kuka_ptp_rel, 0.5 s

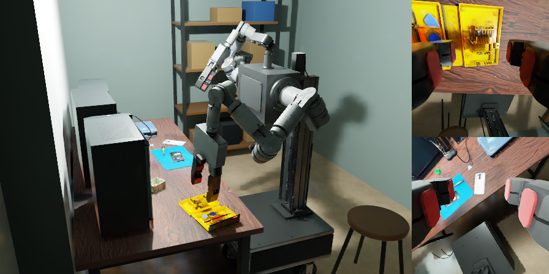R joints 141 30 -36 -116 -18 -124 -80, 182 -510 340, 57 -2 -82, -52 -78 -35, 106. L joints -145 -70 125 -99 -62 118 -66, 457 320 84, 4 -22 -97, 16 -96 23, 106. Camera 935 1680 852, -32 -88 -34, -94 34 0

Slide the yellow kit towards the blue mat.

L: PTP_REL {A1 6.75, A2 3.84, A3 -22.23, A4 0.37, A5 2.01, A6 10.67, A7 16.99}
